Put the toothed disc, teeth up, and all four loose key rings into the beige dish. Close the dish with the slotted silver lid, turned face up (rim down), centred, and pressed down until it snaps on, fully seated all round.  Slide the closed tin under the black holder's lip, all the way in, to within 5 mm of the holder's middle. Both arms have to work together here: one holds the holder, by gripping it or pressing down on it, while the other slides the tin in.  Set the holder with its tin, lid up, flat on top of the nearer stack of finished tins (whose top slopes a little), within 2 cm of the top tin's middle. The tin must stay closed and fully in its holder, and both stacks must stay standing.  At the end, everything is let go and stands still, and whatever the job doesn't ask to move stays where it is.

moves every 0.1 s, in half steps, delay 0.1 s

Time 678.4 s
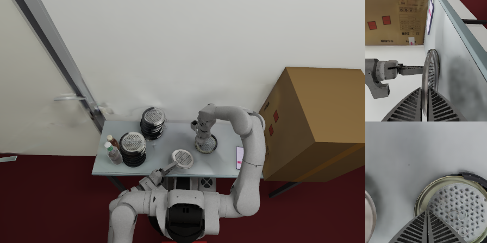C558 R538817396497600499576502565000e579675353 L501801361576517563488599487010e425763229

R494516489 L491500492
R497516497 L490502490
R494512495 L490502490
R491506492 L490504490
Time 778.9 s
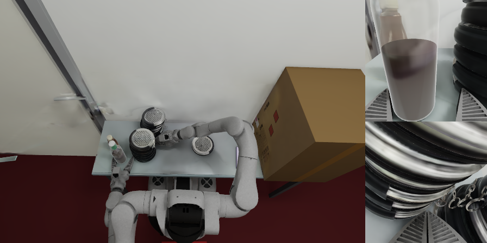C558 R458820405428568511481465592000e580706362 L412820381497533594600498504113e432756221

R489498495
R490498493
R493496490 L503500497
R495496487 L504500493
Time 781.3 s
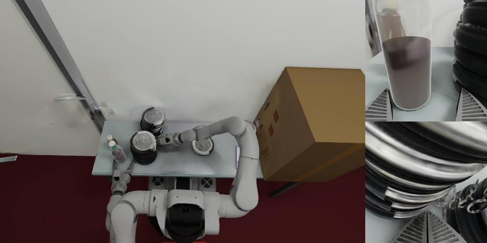C558 R460820401428568512482464592000e581705362 L414820377496533594600498504112e434752219

R494496495 L506500500
R494496495 L504500501
R496496496 L504500501
R496496496 L504500501
R496496496 L504500501
R496496496 L504500501
R496496496 L504500501
R494496495 L504500501
R494496495 L504500501
R496496496 L504500501
R500494503 L501500499501500499508
R504494507 L498500496501500499508
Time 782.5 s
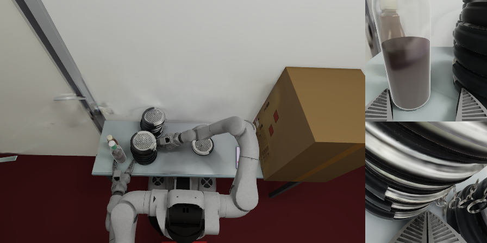C558 R460820401428568512482464592000e581705362 L414819377497533594600499504113e433751219

R512488508 L498498484501500499506
R514484508 L495498473
R517484508 L491500466
R517484505 L491502469
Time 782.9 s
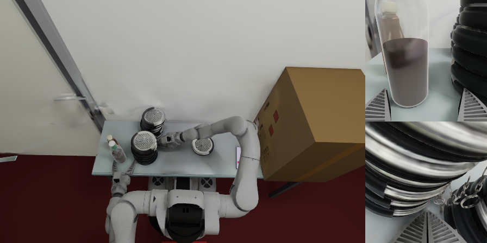C558 R462819402428568512482465592000e583704361 L415818374498532595600498503119e434749217

R514484502 L491500469
R510484501 L489498468
R510484501 L491496466
R511482500 L491496466
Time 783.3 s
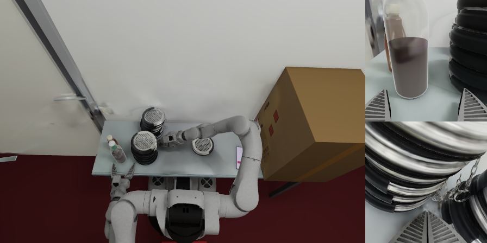C558 R465816402428568512482465592000e585701360 L416818368498532595600498503119e436744215

R511482500 L491496466
R510482501 L491494466
R510484501 L489496468
R508484500 L491496469
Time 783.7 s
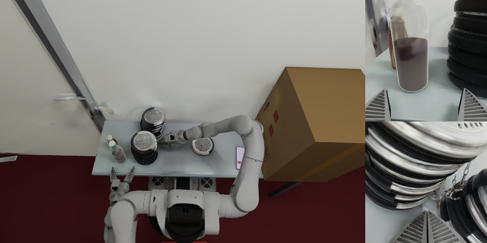C558 R467814402428568512482465592000e587699359 L416816363498532595600498503119e438739213

R508486500 L492494473499498501460
R508486500 L495490479499498501460
R508486500 L498486484499498501460
R506488500 L498486487499498499473
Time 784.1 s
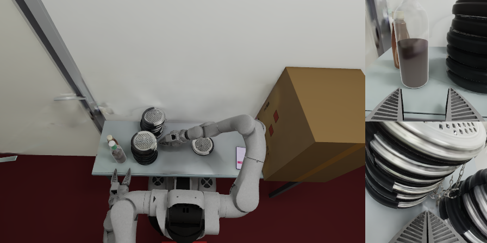C558 R469812401428568512482465592000e589697358 L416814358497533595600498503071e440734211

R506490500 L500490489499500499482
R506490500 L500492489
R504490501 L497492489
R504490501 L495490490
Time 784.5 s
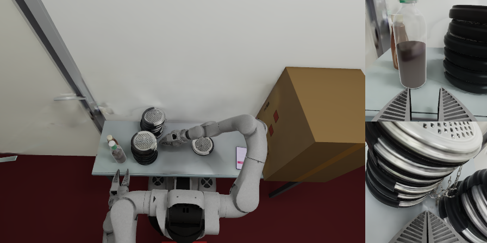C558 R470810401428568512482465592000e590696357 L417812356498533594600498503047e441731210

R503492500 L497492492
R503492500 L497492492
R503492500 L497494494
R503494500 L497494494
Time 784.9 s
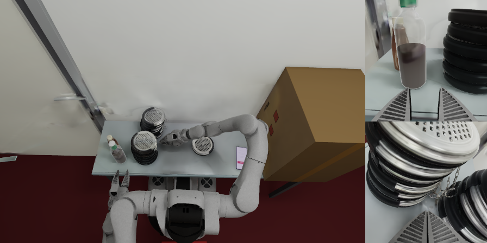C558 R471809401428568512482465592000e590695357 L417810355498533594600498503047e442728210

R501494501 L498496496
R501494501 L498496496
R501494501 L498496496
R503494500 L497496494
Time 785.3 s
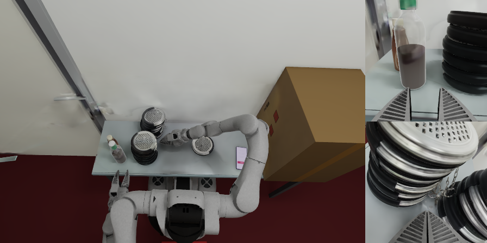C558 R471809401428568512482465592000e591694357 L417809354498533594600498503047e442727209

R503494500 L497496494
R501494501 L498496496
R501494501 L498496496
R501494501 L498498496
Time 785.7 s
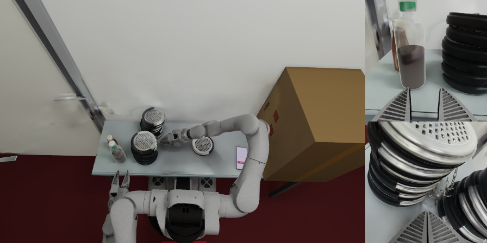C558 R472808401428568512482465592000e591694356 L418809353498533594600498503047e443726209

R503496500 L497498497
R503496500 L497496497e493492499
R501494501 L498496496
R500494500 L497496494
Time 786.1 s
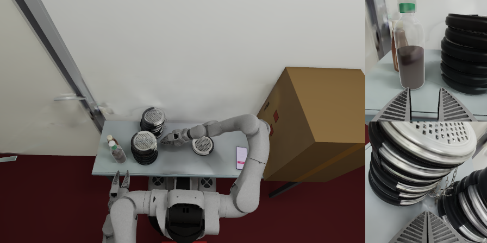C558 R472808401428568512482465592000e592693356 L418808353498533594600498502047e443725209

R500494500 L494498497
R501496501 L494500497
L493500499
L494500500
L494502500
L493502499
L496502499
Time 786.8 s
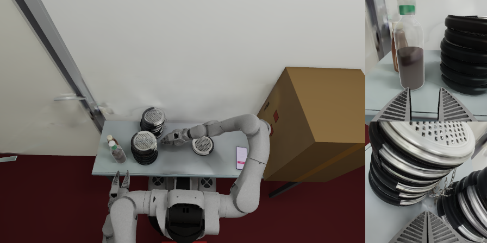C558 R473807401428568512482464592000e592693356 L418807352498533594600498503047e442724209

hold
hold
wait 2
R504502507500502497500e497498500
R521510531501510493500e497496500
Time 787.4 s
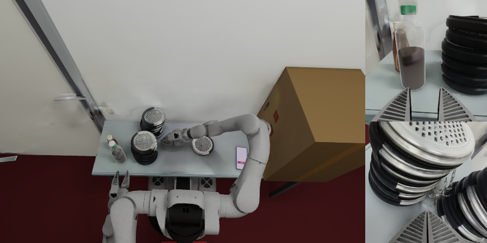C558 R473807401428568512482464592000e592693356 L418807352498533594600498503047e442724209

R547520564500520486500e497494500
R571524591499528480500e496492499
R595526606498536476500e496490499
R619526607495542473500e494486497
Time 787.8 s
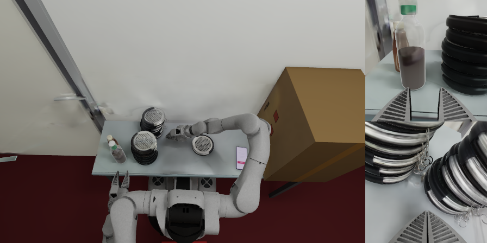C558 R484812414438575521492467594000e591691356 L418807352498533594600498503047e442724209

R639522601492548471500e494484497
R654516585488550469500e494484497
R660508558484552471500e494484497
R656498530479554472500e493482496
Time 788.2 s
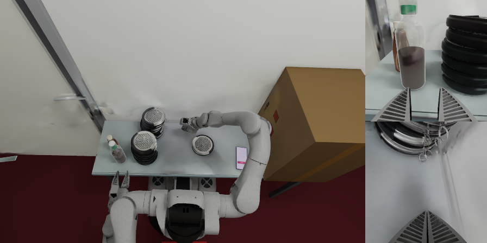C558 R513817432464588532519473595000e591689355 L418807352498533594600498503047e442724209

R644492499475554477500e493482496
R628484472473550480500e493482496
R606478449471546484500e494482495
R580472435471544489500e494484495
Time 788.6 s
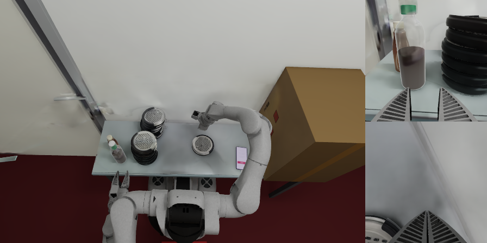C558 R542816431489597523549485586000e590685354 L418807352498533594600498503047e442724209

R557470428471538492500e496486496
R538470428474532495500e494488497
R522472436477526498500e494490497
R510476452482518499500e496492499
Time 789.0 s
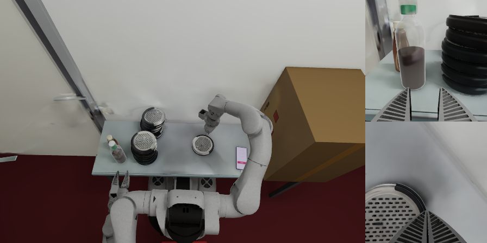C558 R553811416497600506569498572000e589683353 L418807352498533594600498503047e442724209

R503484470490510499500e497496500
R497492486e499498499
R498496496
hold
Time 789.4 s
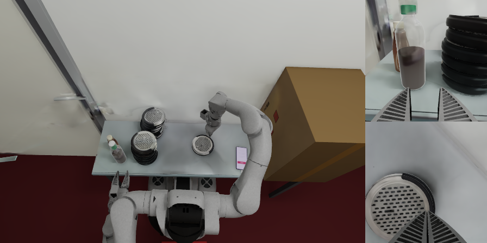C558 R554809411498600500574502568000e588682353 L418807352498533594600498503047e442724209

hold
R497498497
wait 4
L507492504503502503500e506504500
L532474516510508510500e511512500
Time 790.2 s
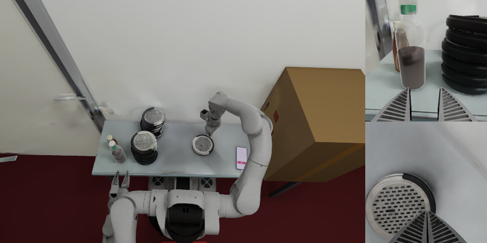C558 R554808411498600500574502568000e588682353 L418807352498533594600498503047e443724209

L567448531520520519500e517522502
L601432535528528523500e523530502
L628424533530534526500e528534505
L642424524530536526500e530534506
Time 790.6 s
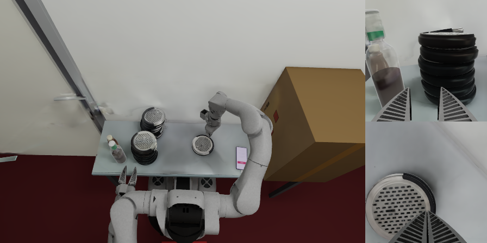C558 R554808411498600500574502568000e588682353 L434798357509521597599512489047e446728209

L640432514529534525500e527532506
L620448504525530518500e521528506
L578466499514520511500e513518504
L535484500507508504500e506508503
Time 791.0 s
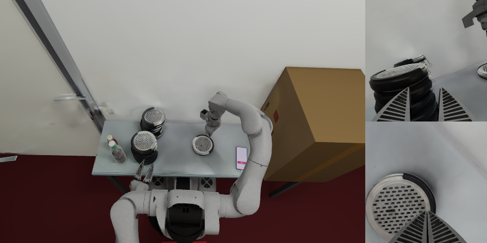C558 R554808411498600500574502568000e588682353 L460787359528507596591529471047e451733210

L511492500
L504496498
L503496500
L503496500
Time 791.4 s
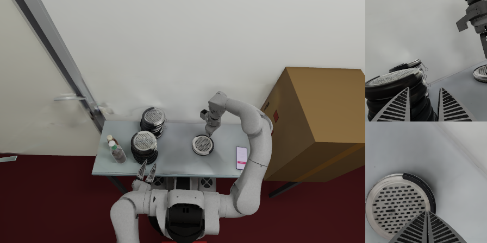C558 R554808411498600500574502568000e588682353 L463786359530506595590530470047e451734210

L503496500
L503496500
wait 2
L504500501500502503500e500504500
L514504508503504506500e497512503
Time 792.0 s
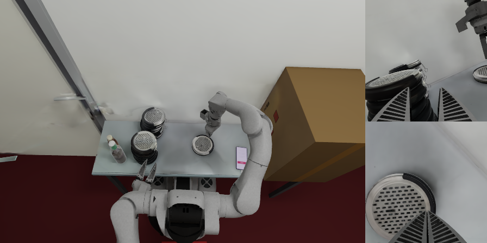C558 R554808411498600500574502568000e588682353 L463785359530505595590531470047e451735211

L527510515505506510500e493526507
L542514520506510514500e489538512
L555516527510514518500e485548516
L566516532513516521500e482560522
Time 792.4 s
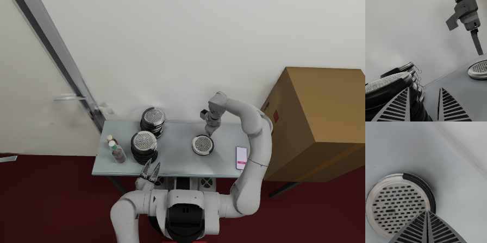C558 R554808411498600500574502568000e588682353 L470788362535505593585540466047e450740212

L576518536516518526500e480566527
L580518537519518529500e477570533
L586516540522520532500e476574540
L589516540524522533500e477578547
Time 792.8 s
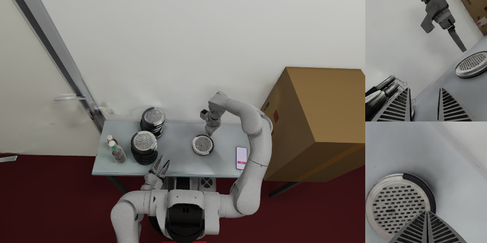C558 R554808411498600500574502568000e588682353 L486793368546503589570560461047e446753218

L589514540528522535500e476578554
L587516539529524536500e475576559
L586516537531524537500e475572564
L580516535532522536500e476566566
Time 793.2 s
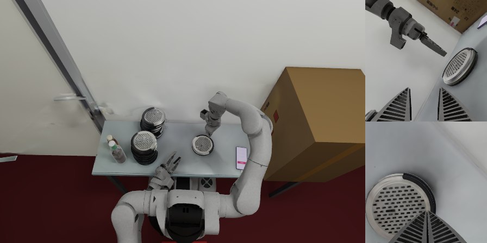C558 R554808411498600500574502568000e588682353 L505798375559502580545582465047e441767228

L574518532532520536500e478558567
L565520531531520534500e479552566
L553518528528518532500e481546564
L547518526525516529500e483538558
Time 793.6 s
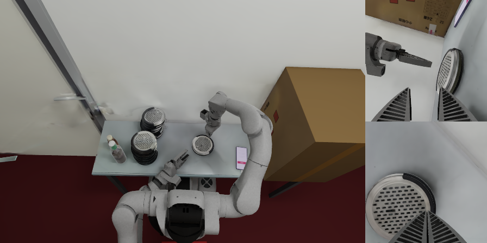C558 R554808411498600500574502568000e588682353 L520803380570502571518596480047e437778241

L539518523523514525500e486530553
L527514520519512521500e489524544
L519510515513508515500e491516533
L512504508509506508500e495510520
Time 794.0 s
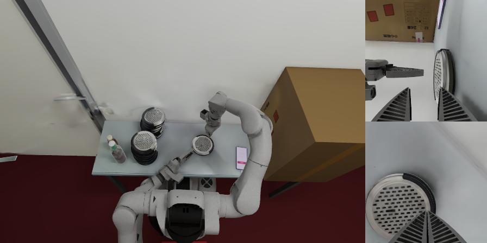C558 R554808411498600500574502568000e588682353 L527807383576505565500600493047e435784250

L504502504e497504509
hold
L496502502
L496502502
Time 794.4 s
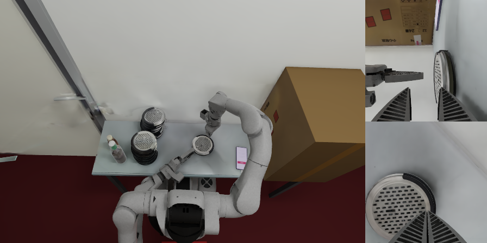C558 R554808411498600500574502568000e588682353 L528808384577505563497600496047e434785252

L496502502
L496502502
L496502502
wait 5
R503508503500500500530
R507514504500502500530
R510518507500502500521
R512518508
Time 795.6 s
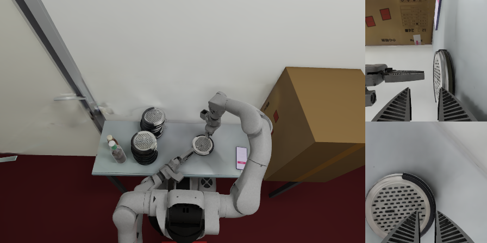C558 R554809411498600500574502567027e589683353 L528808384577505564497600496047e434785252

R510516507
R507514504
R507514504499502501500
R509514505
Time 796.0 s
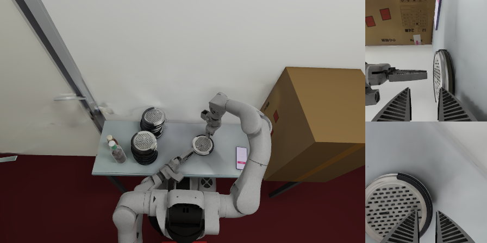C558 R556812412498600500574502567028e589684354 L528808384577505564497600496047e434785252

R507512504
R504512501
R504512501
R504512501
